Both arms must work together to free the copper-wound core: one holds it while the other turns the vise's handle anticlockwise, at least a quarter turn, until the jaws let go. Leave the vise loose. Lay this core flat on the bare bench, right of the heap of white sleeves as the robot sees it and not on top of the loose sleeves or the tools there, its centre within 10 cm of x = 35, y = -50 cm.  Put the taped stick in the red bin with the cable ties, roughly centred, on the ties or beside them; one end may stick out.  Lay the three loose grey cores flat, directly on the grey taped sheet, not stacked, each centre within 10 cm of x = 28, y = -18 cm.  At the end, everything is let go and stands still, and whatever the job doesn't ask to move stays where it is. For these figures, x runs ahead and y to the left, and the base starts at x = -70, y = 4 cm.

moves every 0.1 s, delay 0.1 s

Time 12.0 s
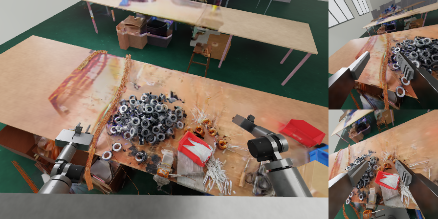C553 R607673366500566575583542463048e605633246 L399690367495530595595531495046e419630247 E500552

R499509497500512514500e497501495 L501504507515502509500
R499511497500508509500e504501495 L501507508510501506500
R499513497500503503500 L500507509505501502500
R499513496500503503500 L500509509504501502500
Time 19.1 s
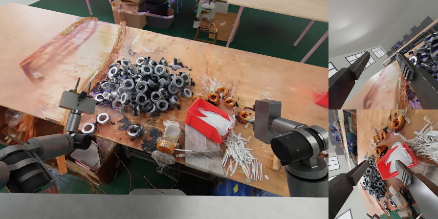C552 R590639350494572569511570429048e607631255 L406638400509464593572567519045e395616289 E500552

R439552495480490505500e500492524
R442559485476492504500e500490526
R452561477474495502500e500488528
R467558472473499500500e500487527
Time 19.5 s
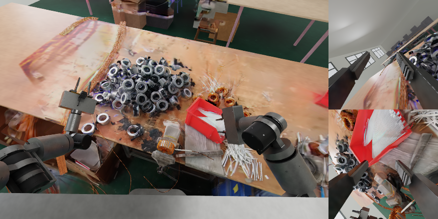C552 R566664344482590539516542411048e607626266 L406638400509464593572567519045e395616289 E500552

R483553470474503498500e499486526
R495545470476506496500e500487522
R504534475480507495500e499488519
R506523481486506496500e500491513
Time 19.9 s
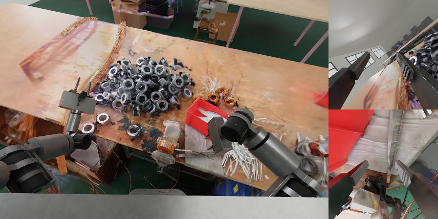C552 R562684332488599506509507401048e606621275 L406638400509464593572567519045e395616289 E500552

R504512490492504498500e500495507
R502504497497502499500e500498503
hold
hold
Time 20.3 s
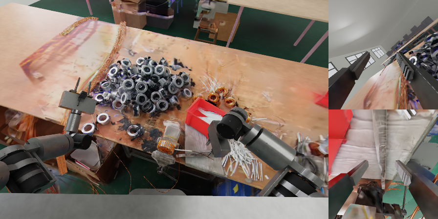C552 R563687329491600499505499400048e606619278 L406638400509464593572567519045e395616289 E500552

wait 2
R497510499e498502498
R492530498e492504494
R491544496e488506492
R494535495e490505493
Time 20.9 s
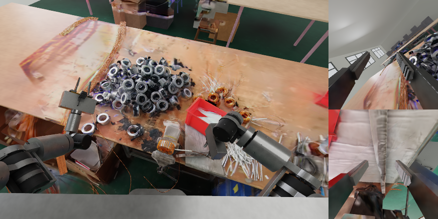C552 R561698329490600499504499400048e604620277 L406638400509464593572567519045e395616289 E500552

R498515497e496503497
R499503500
hold
hold
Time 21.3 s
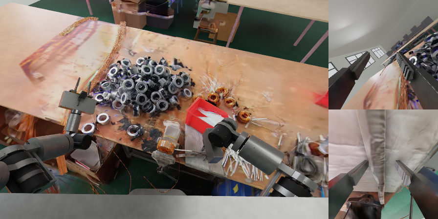C552 R560701328491600499504499400048e602621276 L406638400509464593572567519045e395616289 E500552

hold
R500501499500500500460
R500500500500500500460
R500500500500500500474
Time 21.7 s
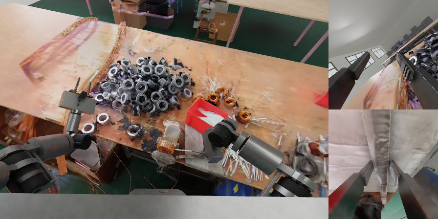C552 R560701328491600499505499400022e602621276 L406638400509464593572567519045e395616289 E500552

R500501500500500500479
R500501500500500500479
R500500500500500500479
R502483503502503497490
R503467505503507494490
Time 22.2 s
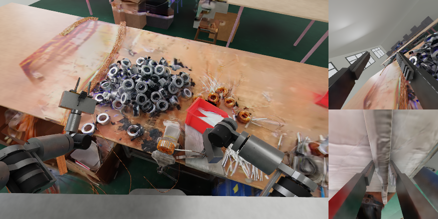C552 R560699328492600500502500400022e602620277 L406638400509464593572567519045e395616289 E500552

R508460513504510491490
R513458520505512489490
R515459525506512489490
R516460528506512489490
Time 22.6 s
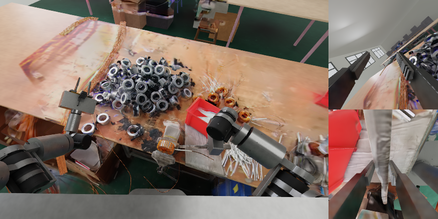C552 R565681336508599507486508401022e599615282 L406638400509464593572567519045e395616289 E500552

R517462530506512489490
R518464532506512489490e491471527
R520466533505512489490e490468527
R520467534505512489490
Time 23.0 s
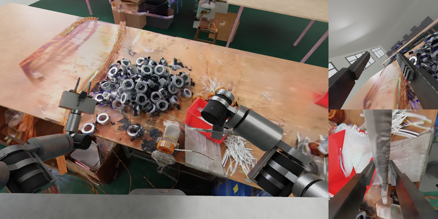C552 R574665350527595512470520407022e594605292 L406638400509464593572567519045e395616289 E500552

R517471530505511490490
R516475527505510491490
R508486515503505496490
R500496503
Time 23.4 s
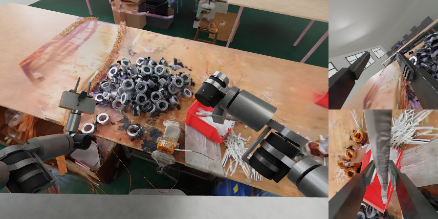C552 R580655360540591513461530413022e588595299 L405638399509464593572567519045e395616289 E500552

hold
hold
R499504502e500499500
R497512507502500502490e503499501
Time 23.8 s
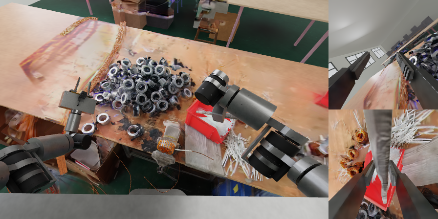C552 R580656360540591513461530413022e588594299 L406638400509464593572567519045e395616289 E500552

R496523512505501505490e508501501
R496533514506502507490e511501501
R498539514505503509490e511501502
R502542513505505509490e511501501
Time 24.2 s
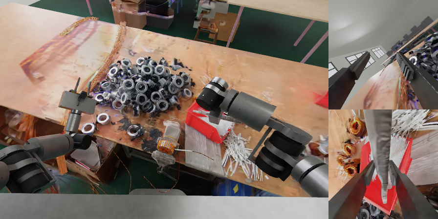C552 R578668366531593520456533417022e591594300 L406638400509464593572567519045e395616289 E500552

R505541510505507509490e511501501
R508535509505507508490e512503500
R508527506504506507490e509503500
R506516503502504504490e506502500
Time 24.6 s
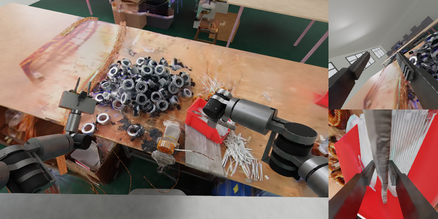C552 R581683370522594524444533424022e595594300 L406638400509464593572567519045e395616289 E500552

R503506501e502501500
hold
hold
hold
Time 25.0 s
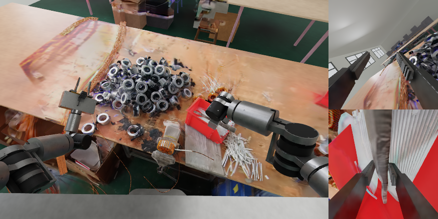C552 R582685370521595524442532425022e596594300 L406638400509464593572567519045e395616289 E500552

hold
R500499500500500500540
R500499500500500500540
R500483500500500500540
R500466500500500500519
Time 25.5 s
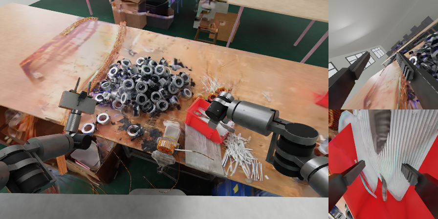C552 R581682370521595524442531425072e599594300 L406638400509464593572567519045e395616289 E500552

R500470500500494502507
R500478501500489504500e530502498
R502487501501487505500e529508494
R500496499501485507500
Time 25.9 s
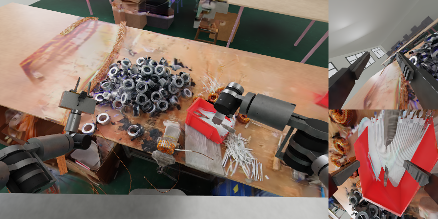C552 R581672370512596527451529418078e610591301 L406638400509464593572567519045e395616289 E500552

R499497499500484507500
R500497500500484507500
R500497500500484507500e519508491
R500497499500484507500e515509491
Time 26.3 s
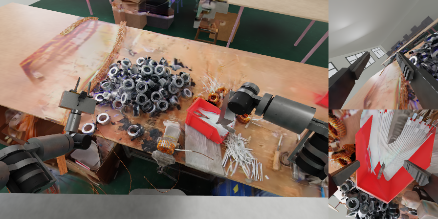C552 R581671370495596528471525408078e621593298 L406638400509464593572567519045e395616289 E500552

R498497499500484507500
R499497499500484507500
R499497499500484507500
R499497499500484507500
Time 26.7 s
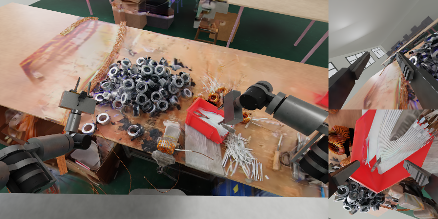C552 R580670369478595524494523403078e626594296 L406638400509464593572567519045e395616289 E500552

R498496499500484507500
R497496498500484507500e497503500
R497496498500484507500e493503502
R497498498500484507500
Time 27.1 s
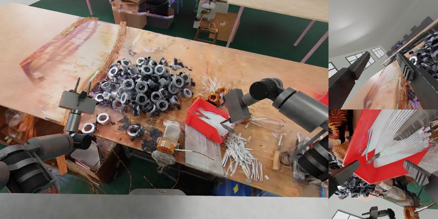C552 R580669369463592517517524404078e625594296 L406638400509464593572567519045e395616289 E500552

R497497498500486507500
R498497499499488506500
R499498500500494503500
hold
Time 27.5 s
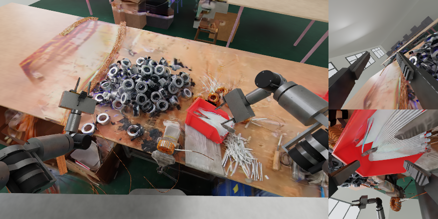C552 R578668369454588509531526409078e621592299 L405638399509464593572567519045e395616289 E500552

hold
hold
hold
R472495485500488502500e492503501
R426485456502467507500e479509501
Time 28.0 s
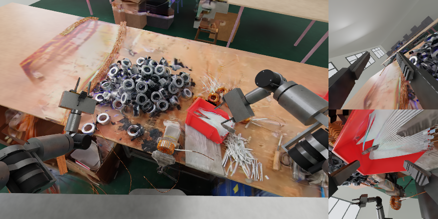C552 R575667366452588507537527411078e619592299 L406638400510464593572567518045e395616289 E500552

R423482450503465508500e479511499
R463491475501484504500e489505500
R493499495
hold
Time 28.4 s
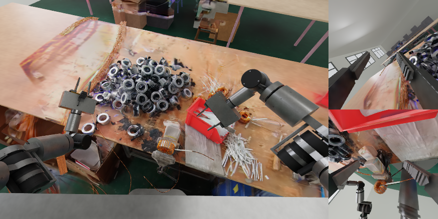C552 R554662354446584492560532426078e612595299 L405638400509464593572567519045e395616289 E500552

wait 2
R473498486502490502500e488502501
R415491449506467508500e460505501
R381482417509452514500e441506498
R408482427506462512500e452504496
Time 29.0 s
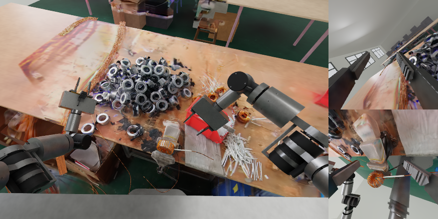C552 R524658335443579476580545461078e603596300 L405638399509464593572567519045e395616289 E500552

R461491467502485505500e478501498
R492498494
hold
hold
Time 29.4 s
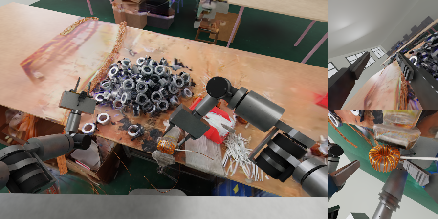C552 R513655326443576469582550473078e593597298 L406638400509464593572567519045e395616289 E500552

hold
R493512495e494505496
R480533486e482512489
R478535483e479513488
R490517491e489506494
R498504497
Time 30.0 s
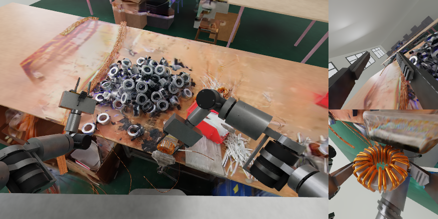C552 R507666321443576469582550472078e589600295 L406638400509464593572567519045e395616289 E500552

R500500500
hold
hold
R500501500500500500460
R500501500500500500460
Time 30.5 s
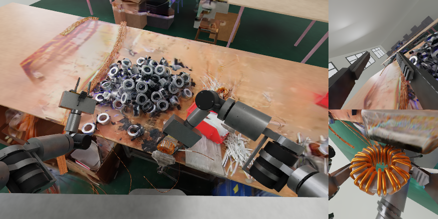C552 R507666321443576469582550472073e588600295 L406638400509464593572567519045e395616289 E500552

R500500500500500500460
R500500500500500500460
R500500500500500500460
hold
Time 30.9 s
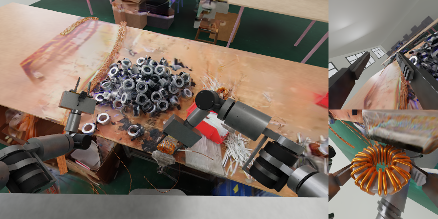C552 R507666321443576469582550472073e588600295 L406638400509464593572567519045e395617288 E500552

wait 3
L508506498499502502500e499503497
L529522491496508509500e495509490
L556543478492516517500e491516481
L579561458491522523500e486523470
L594574433491528528500e483526461
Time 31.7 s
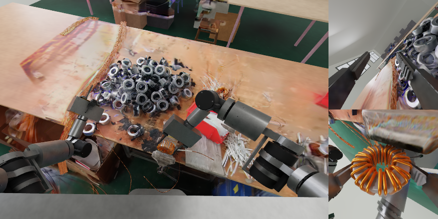C552 R507666321443576469582550472073e588600295 L429654390537478590556583498045e392622281 E500552

L599581406492532530500e481525456
L595580380496534530500e482522452
L584569365499534527500e484518452
L568555363502532523500e484514455
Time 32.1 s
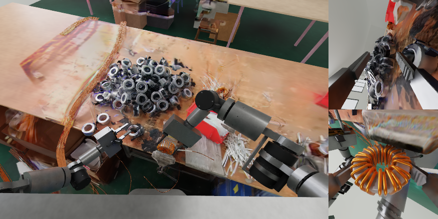C552 R507666321443576469582550472073e588600295 L470687341579509561506597477045e385631263 E500552

L549538377504528517500e488509461
L533523403504521511500e491506470
L518511442503512506500e494503482
L505504479500504502500e497501493
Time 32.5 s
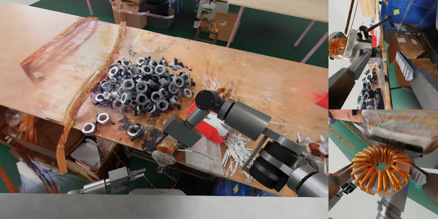C552 R507666321443576469582550472073e588600295 L486698300591522534482597485045e381634250 E500552

L501501496
L500501500
hold
hold
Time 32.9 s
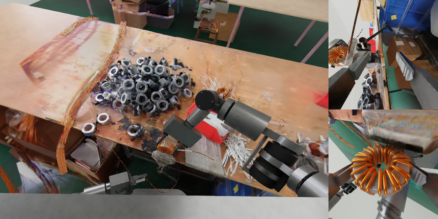C552 R507666321443576469582550472073e588600295 L486698299592523533481597485045e381634249 E500552

L504501498500501501500e502501500
L515506492500503504500e509502499
L528511486501506507500e519504497
L538513484502508510500e527505496
L544514485503508513500e533504496
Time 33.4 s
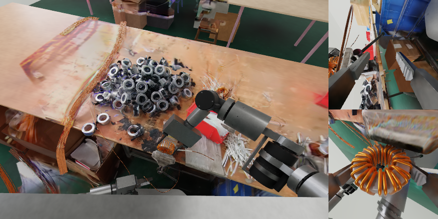C552 R507666321443576469582550472073e588600295 L496702294591532526470595489045e388635248 E500552

L543514490504506515500e537503496
L540511498506504516500e539501495
L536507506507502517500e540499496
L530501513509500516500e538497496
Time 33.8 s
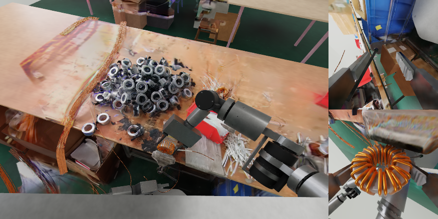C552 R507666321443576469582550472073e588600295 L513707292582552523447585499045e403636246 E500552

L522496519509497514500e535496495
L516494519506495511500e529495496
L510493517506496509500e521496499
L506494511504498505500e513497499
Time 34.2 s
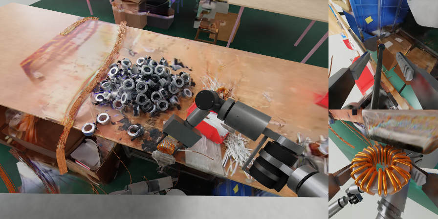C552 R507666321443576469582550472073e588600295 L520705300570562534432574505045e415634245 E500552

L503498504e505499500
hold
hold
hold
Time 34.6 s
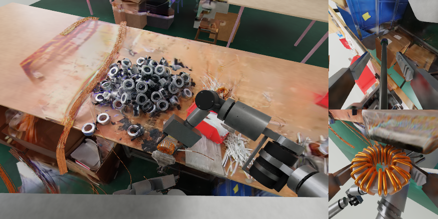C552 R507666321443576469582550472073e588600295 L521705301569563535431572505045e417633245 E500552

hold
L500500500500500500467
L500500500500500500467
L500500500500500500487
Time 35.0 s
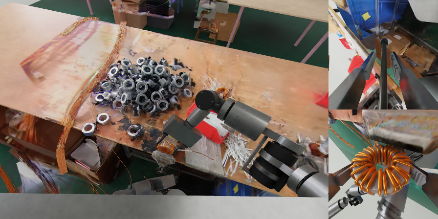C552 R507666321443576469582550472073e588600295 L521705301569563535431572505016e417633245 E500552

hold
hold
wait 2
L502499499498498497500
L504497498495496494500
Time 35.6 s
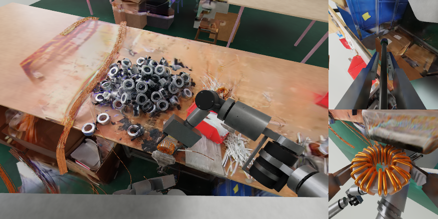C552 R507666321443576469582550472073e588600295 L521704301570562535432574504013e417633244 E500552

L506493497492494492500
L507491497490493490500
L507489498489493488500
L506488498489493488500
